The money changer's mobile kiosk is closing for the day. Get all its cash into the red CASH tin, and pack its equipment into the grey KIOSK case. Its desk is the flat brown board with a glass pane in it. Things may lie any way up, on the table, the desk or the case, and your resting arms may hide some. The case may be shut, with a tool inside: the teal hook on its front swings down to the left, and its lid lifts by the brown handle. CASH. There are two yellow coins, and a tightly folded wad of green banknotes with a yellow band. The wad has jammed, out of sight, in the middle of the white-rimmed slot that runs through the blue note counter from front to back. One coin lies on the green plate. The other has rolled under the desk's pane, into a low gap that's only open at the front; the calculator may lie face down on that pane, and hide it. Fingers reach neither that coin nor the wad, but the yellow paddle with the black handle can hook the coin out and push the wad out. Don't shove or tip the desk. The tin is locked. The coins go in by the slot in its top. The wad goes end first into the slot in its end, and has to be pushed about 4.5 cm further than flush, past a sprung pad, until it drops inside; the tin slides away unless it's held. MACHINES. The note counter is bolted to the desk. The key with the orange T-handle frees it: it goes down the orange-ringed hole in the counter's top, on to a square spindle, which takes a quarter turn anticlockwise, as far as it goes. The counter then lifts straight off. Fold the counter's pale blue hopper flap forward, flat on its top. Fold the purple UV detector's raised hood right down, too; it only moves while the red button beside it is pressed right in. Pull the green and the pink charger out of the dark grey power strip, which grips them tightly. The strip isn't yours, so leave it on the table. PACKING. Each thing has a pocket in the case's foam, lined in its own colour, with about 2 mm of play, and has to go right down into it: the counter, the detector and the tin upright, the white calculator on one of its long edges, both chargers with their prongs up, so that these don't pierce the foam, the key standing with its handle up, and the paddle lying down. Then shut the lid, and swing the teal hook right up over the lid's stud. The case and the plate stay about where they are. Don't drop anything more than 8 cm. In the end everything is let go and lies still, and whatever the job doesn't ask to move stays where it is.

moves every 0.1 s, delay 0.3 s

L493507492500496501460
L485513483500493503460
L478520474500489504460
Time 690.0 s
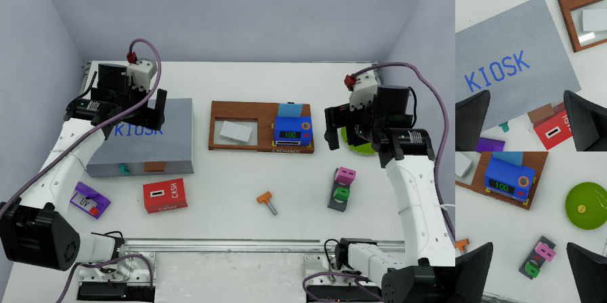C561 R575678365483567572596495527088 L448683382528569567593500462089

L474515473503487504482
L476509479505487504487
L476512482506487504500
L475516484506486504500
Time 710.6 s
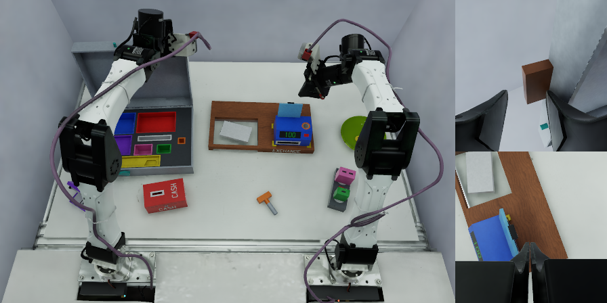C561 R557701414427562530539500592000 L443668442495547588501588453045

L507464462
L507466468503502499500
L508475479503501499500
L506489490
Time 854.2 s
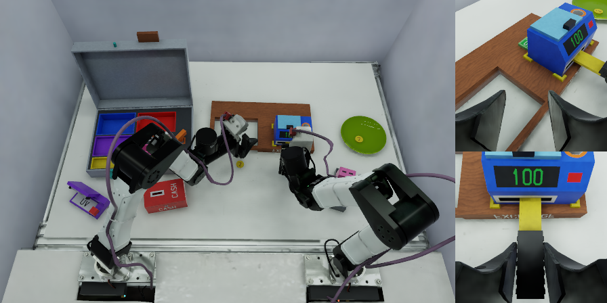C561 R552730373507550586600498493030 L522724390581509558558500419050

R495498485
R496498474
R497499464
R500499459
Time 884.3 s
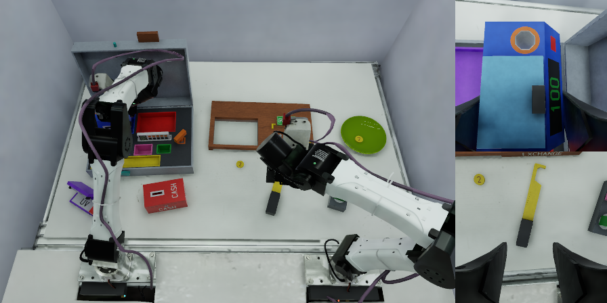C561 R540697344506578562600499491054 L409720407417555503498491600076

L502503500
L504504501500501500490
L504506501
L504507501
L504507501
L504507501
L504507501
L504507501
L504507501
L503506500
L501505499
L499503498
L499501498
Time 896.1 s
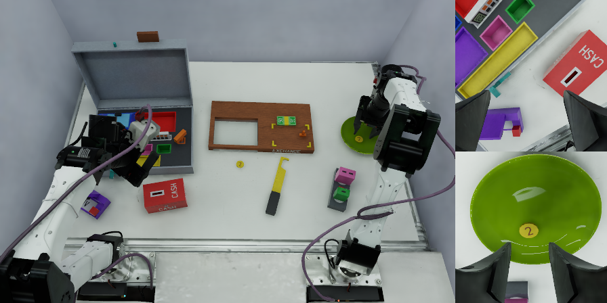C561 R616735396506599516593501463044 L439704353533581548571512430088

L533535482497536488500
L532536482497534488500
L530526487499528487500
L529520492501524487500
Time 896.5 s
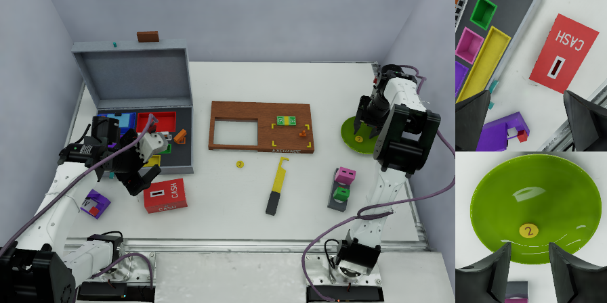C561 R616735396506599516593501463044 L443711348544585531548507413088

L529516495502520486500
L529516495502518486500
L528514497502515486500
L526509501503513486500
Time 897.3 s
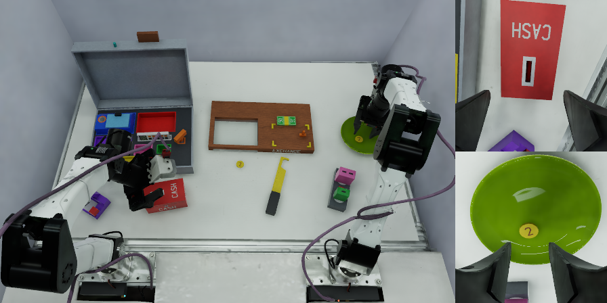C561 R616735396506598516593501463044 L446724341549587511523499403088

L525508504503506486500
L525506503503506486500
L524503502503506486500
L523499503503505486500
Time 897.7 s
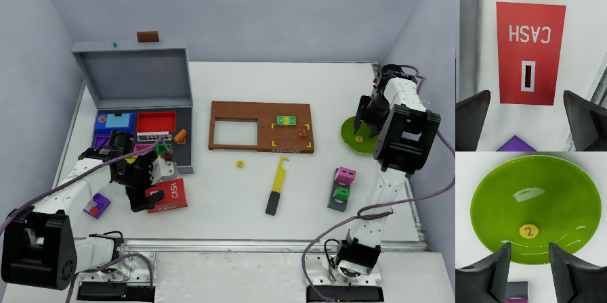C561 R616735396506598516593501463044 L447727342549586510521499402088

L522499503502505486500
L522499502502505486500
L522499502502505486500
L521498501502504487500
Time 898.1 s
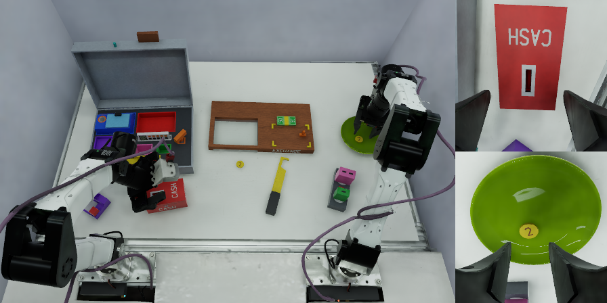C561 R616735396506598516593501463044 L447728342549586510520500402088

L518496501502504488500
L516495501501503490500
L512495500501503492500
L509496499500502494500
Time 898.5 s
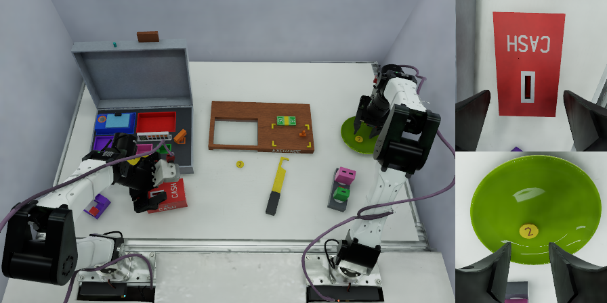C561 R616735396506598516593501463044 L450729342554584510518500402088

L505498498499501496500
L502499498
L500500498
L499500498
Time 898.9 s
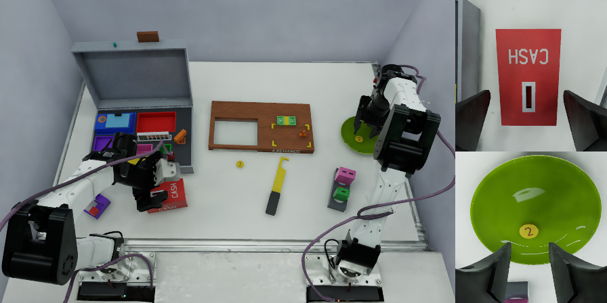C561 R616735396506598516593501463044 L453727343560579510516500401088

L498501499
L498501499
L498501499
L498501499
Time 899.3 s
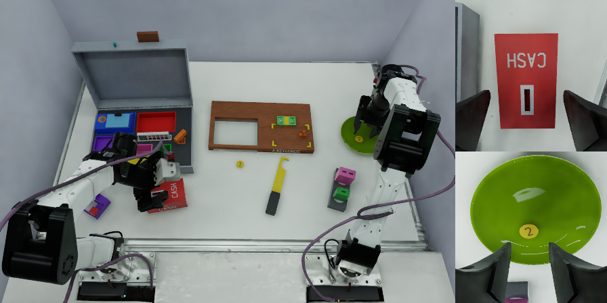C561 R616735396506598516593501463044 L453727342561579509515500401088

L498501499
L499501499
L499500498
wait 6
L500503502
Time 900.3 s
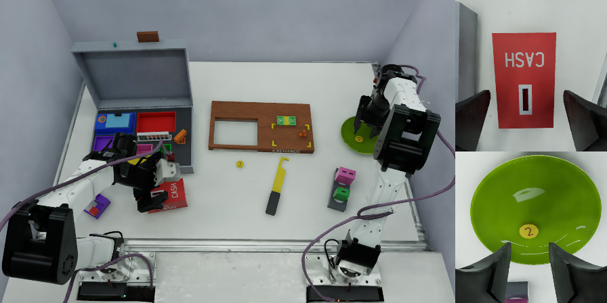C561 R616735396506598516593501463044 L453727342561579508515499401088

L501507502
L502512502
L504516503
L505516506
L506515508503500500500
L505510509503499500500
L505509508504499500500
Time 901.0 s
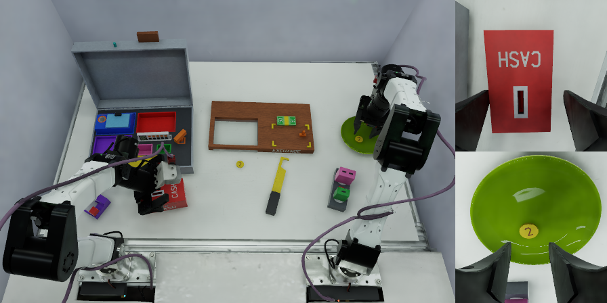C561 R616735396506598516593501463044 L454731340560580507516496401088

L505508509504499500500
L505509508503500500500
L504508508
L505508508
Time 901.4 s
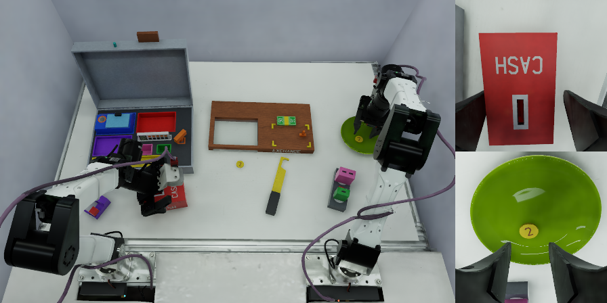C561 R616735396506598516593501463044 L455734341560580507516497401088

L505508507
L505507506
L503505506
L502502506
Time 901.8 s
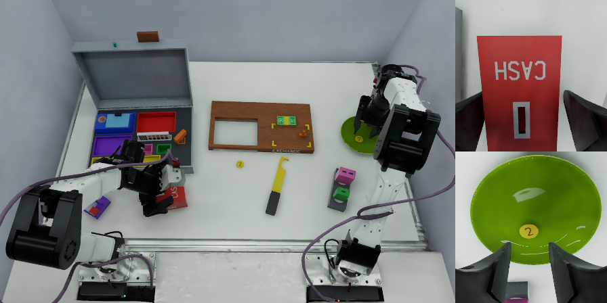C561 R616735396506598516593501463044 L455737341560580507516497401088

L502501506
L502501505
L502501504
L502501504
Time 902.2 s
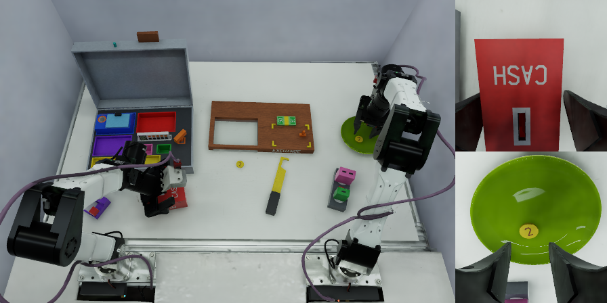C561 R616735396506598516593501463044 L456738342560580508516498401088

L501501502501500500472
L500501502501500500472
L500500501500500500479
L500500500500500500488
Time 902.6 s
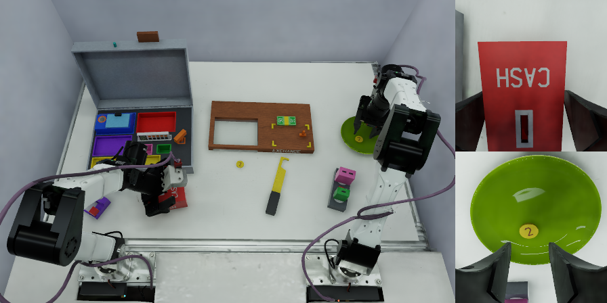C561 R616735396506598516593501463044 L456738343560579509516499401081

L500500500500500500488
L500500500500500500488
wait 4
L500498500
L500495500
L500487500
L500479500
L504463497
L509447498
L519441505502499499490
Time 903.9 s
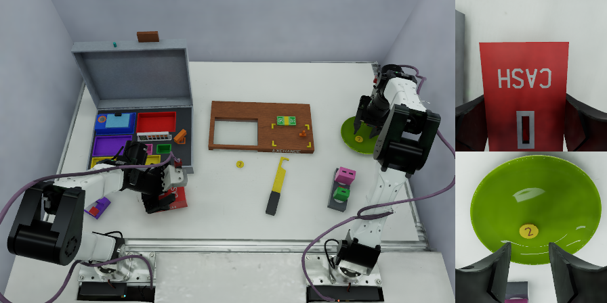C561 R616735396506598516593501463044 L456738342559580508516498401072

L525444509501497499490
L528462517498496499490
L528476525497495499490
L526484533498495499490
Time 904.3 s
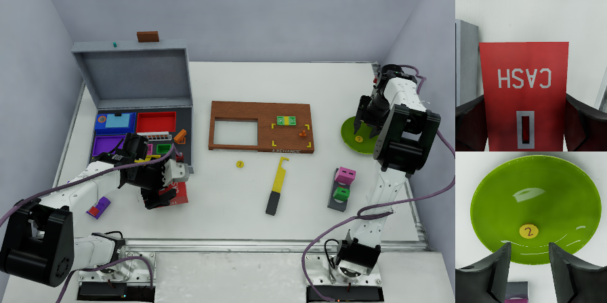C561 R616735396506598516593501463044 L460724343559580510515502401072

L528486539500495499490
L531482545504496498490
L534480549506496496490
L534479550507496496490
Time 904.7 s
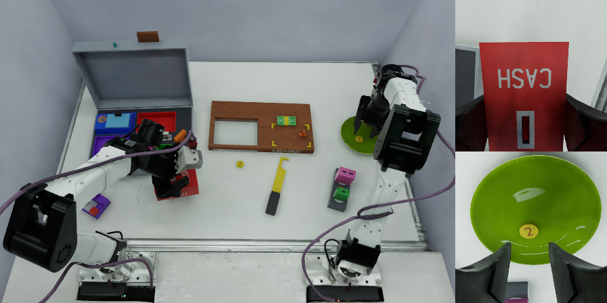C561 R616735396506598516593501463044 L468722348557582506518495402072

L534480550507496496490
L534479549507497496490
L535479549506497496490
L535479549506497496490
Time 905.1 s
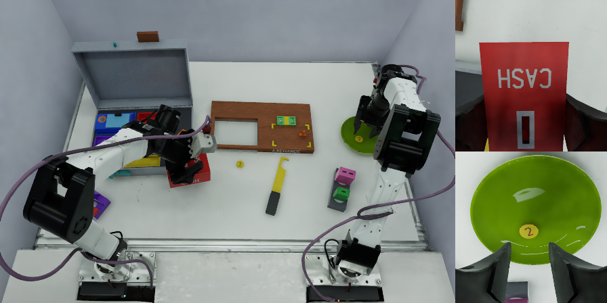C561 R616735396506598516593501463044 L476721360556583507521495402072

L534479548506497496490
L534479546505497496490
L533479545505497496490
L532479543504497497490
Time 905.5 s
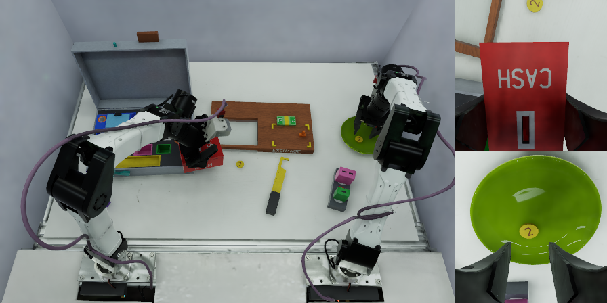C561 R616735396506598516593501463044 L486720372556582510523496403072

L529484542504497497490
L527488542503498498490
L524491540503498498490
L522495541502498498490
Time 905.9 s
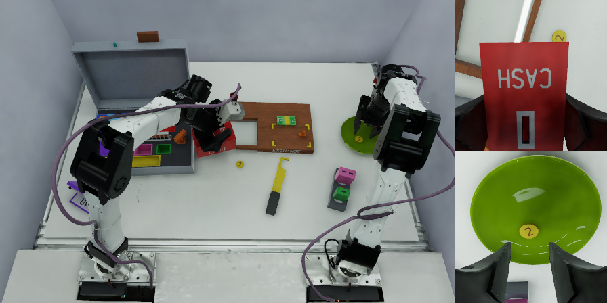C561 R616735396506598516593501463044 L496719385557581513525498403072

L520498540503498497490
L518498538503499497490
L512494528503499497490
L509494523503499497490
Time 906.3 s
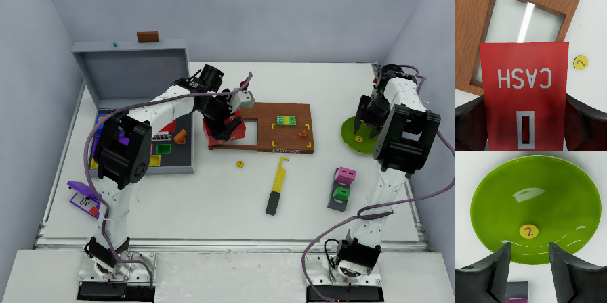C561 R616735396506598516593501463044 L503723396557581514527498404072

L506493520503499497490
L507493521504499497490
L507493521504499497490
L505492516504499497490
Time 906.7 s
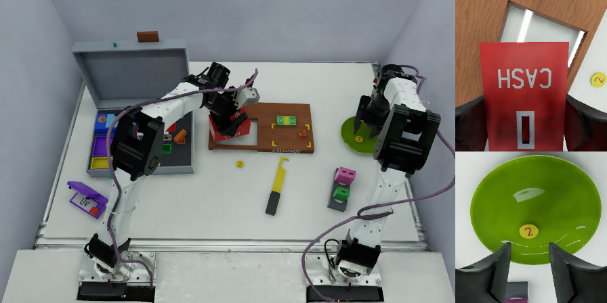C561 R616735396506598516593501463044 L506729402556582513527497404072

L503492514504499497490
L502494511504499497490
L502497511504499497490
L502498510504499497490
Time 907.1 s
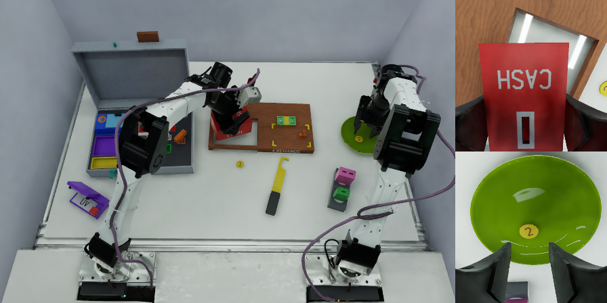C561 R616735396506598516593501463044 L508731404557581513527497404072

L501500509503499497490
L500502508503499498490
L500502507502500498490
L500502507
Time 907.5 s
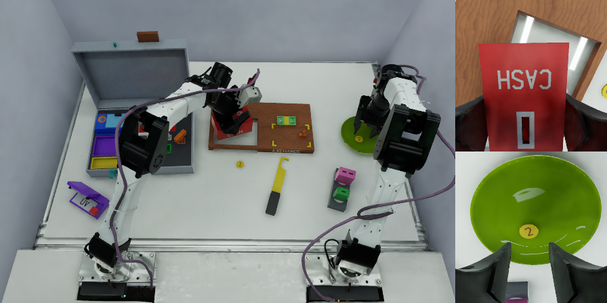C561 R616735396506598516593501463044 L508731405557581515528498404072

L499502507
L500502507
L500502506
L500502506
L500502506
L500502505
L499502504
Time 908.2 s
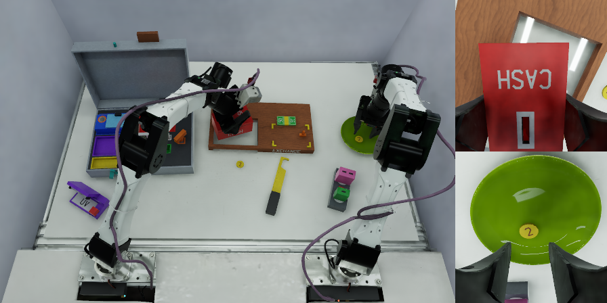C561 R616735396506598516593501463044 L508731405558580515528498404072

L499501502
L498502501
L498502500
L498501500
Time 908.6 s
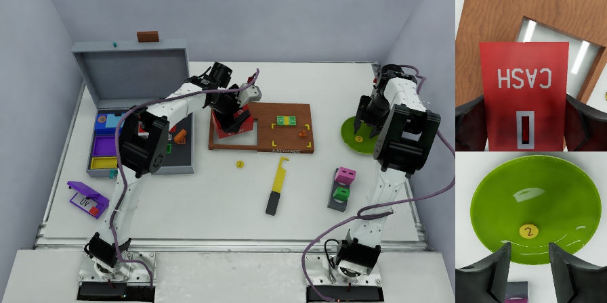C561 R616735396506598516593501463044 L509731407559579516528499404072

L498501500
L498502500
L498501500
L498501500
L498501500
L498501500
hold
R500504499
R499508499
R498513499
R498516498
R498515498
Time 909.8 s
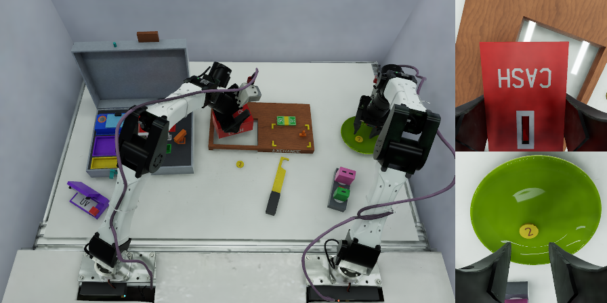C561 R616735397506598517593501463044 L509731407560579516527499404072

R499515498
R499516498
R499517497
R499518497
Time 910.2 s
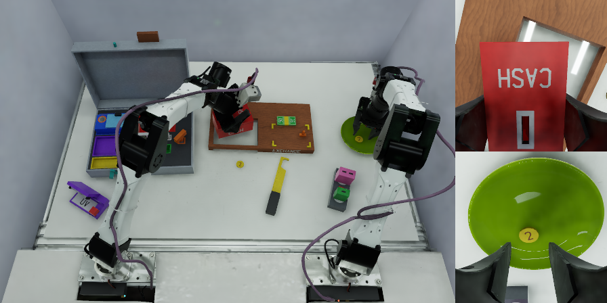C561 R616737397506598518593501463044 L509731407560579516527499404072

R499518497
R499515497
R499512496
R499509496
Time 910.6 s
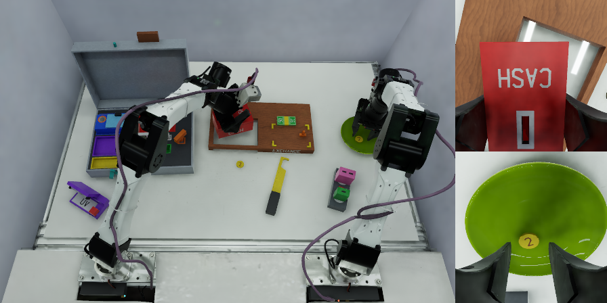C561 R616740397506598518593501463044 L509731407560579516527499404072

R498508496
R498508496
R498507496
R499506496
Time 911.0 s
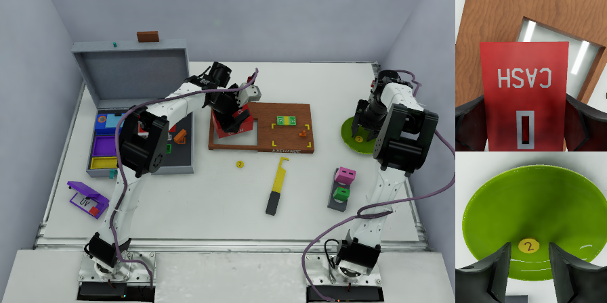C561 R616741397506598518593501463044 L509731407560579516527499404072

R499505498
R499503499
R500503499
R500503499
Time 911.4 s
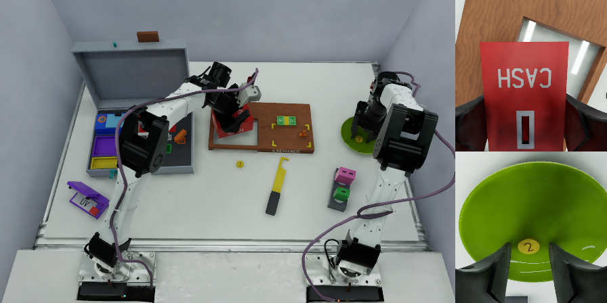C561 R616742396506598517593501463044 L509731407560579516527499404072

R500502499
R500502499
R500502499
R500502499
R499502499
R500502499
R500502499
R499502499500500501468
R499502499500500501468
R499502499499500501476
R499502499499500501487
R498502499499500501487
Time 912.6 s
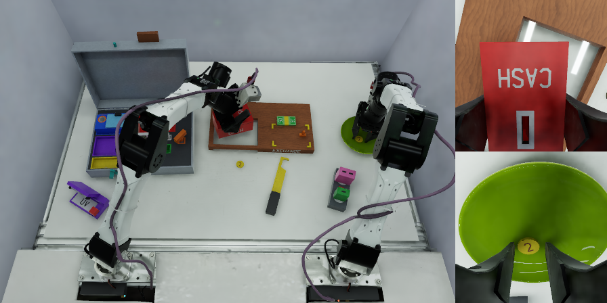C561 R616742396506598517593500463025 L509731407560579516527499404072

R499502499499500501487
R499502499
R499502499
R499502499
R498502499
R498502499
R498502499
R499502499
R499502499
R499502499
R499502499
R499502499
R499502499
R498502499
R498499499 L500501499500499500517
R498496499 L500501499500499500517
R499488499 L499498499500500500515
R498480499 L503487502502501497500
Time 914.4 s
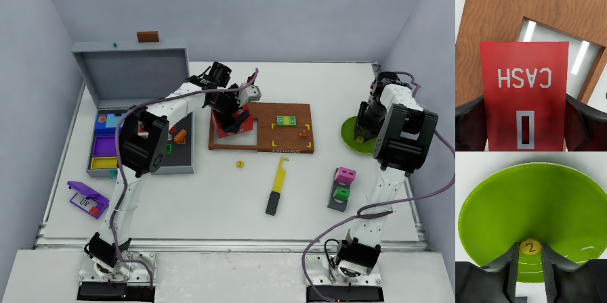C561 R616742396506598517593500463025 L509731407559579516527499404073

R491468499502499501490 L504474504504502496500
R483455501505498500490 L502468503504502496500
R485453503507498499490 L502466503504502496500
R471439505513496499490 L498454503506500494500
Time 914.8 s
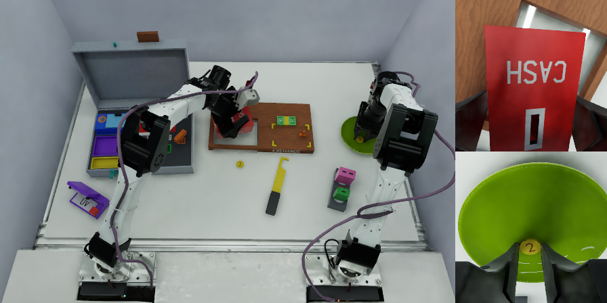C561 R615742395505599515593501463025 L506735405556582514529497404088

R460427510519494498490 L494441504507499492500
R467434511518496498490 L497442505508500492500
R466438518521495497490 L496435510511498488500
R468447519522496498490 L496434513513496484500
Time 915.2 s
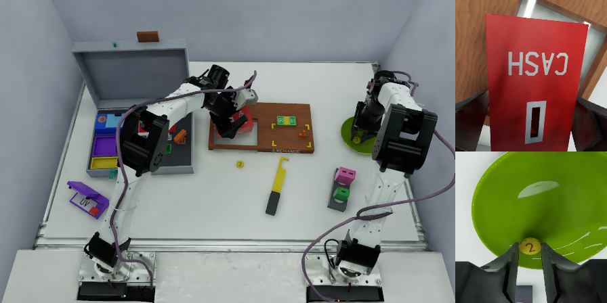C561 R609736393503599516594503466025 L503735404554583513531495405088

R467454513520496498490 L494435513514495482500
R460454515523495498490 L495431519517494479500
R457452521526495498490 L497427524520494478500
R456454522528495498490 L499426524520495477500
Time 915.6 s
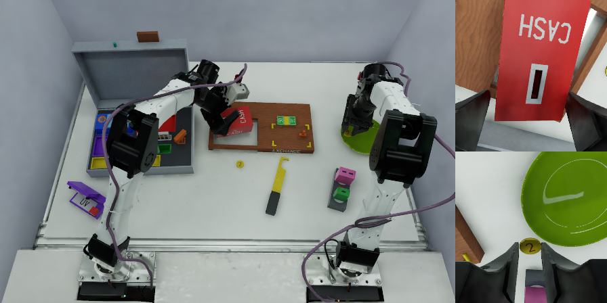C561 R598728393503596527596505472025 L495728404555582516537494407088

R456455524528495499490 L500428522521495477500
R457456524529495499490 L500432518520496476500
R458455524529496499490 L499435514520496477500
R458454524530496499490 L497446508521497477500
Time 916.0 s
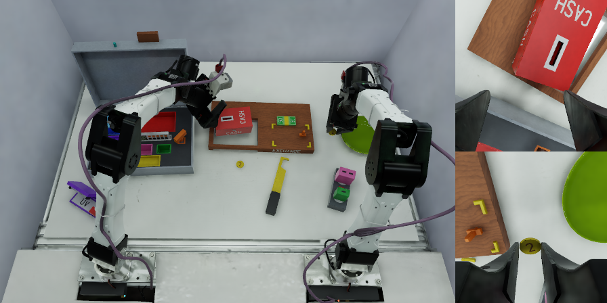C561 R583724394500591540598509481025 L487720409560574530548496412088

R457451526531497499490 L495454503523498477500
R458451526531497499490 L494462498524499478500
R457450526531497500490 L493465499526499478500
R457449525531497500490 L492465500528499478500
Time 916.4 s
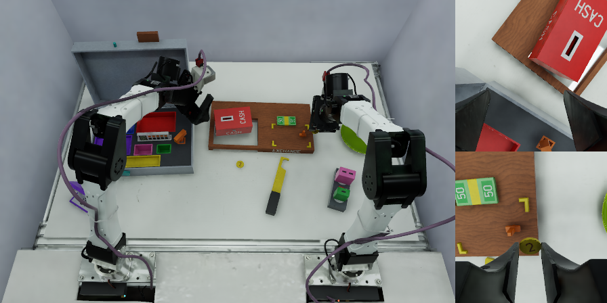C561 R569722395496584554599511490025 L479718408564565541557494418088

R458448525531497501490 L492465500529499478500
R457446524531498502490 L494462502529500480500
R456445524532498502490 L497458505530501482500
R456444523531498503490 L499455506530502484500
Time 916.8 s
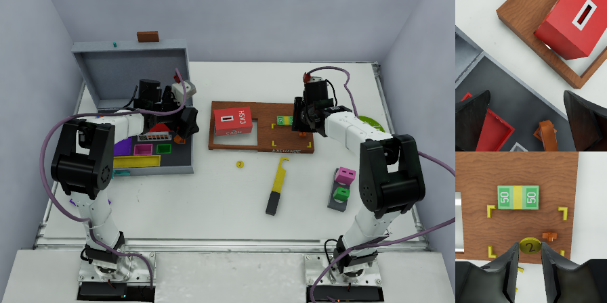C561 R555721397492575566599510500025 L470726402567555551565491424088

R455443523532498503490 L506451507527504487500
R455442523532498504490 L511450510524506490500
R456444522531498504490 L516450511521508493500
R455449520530497504490 L516455508518508494500
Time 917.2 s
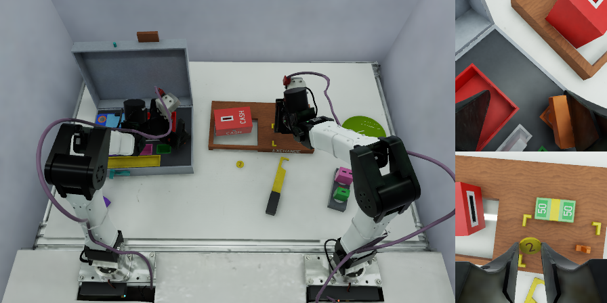C561 R541718399488563577599509509025 L463729400567542561570491429088

R455454519529497503490 L515460505515508495500
R457458517528497503490 L514462504514507496500
R457463516528497503490 L512465504513506497500
R456467515528497504490 L510470504511505498500
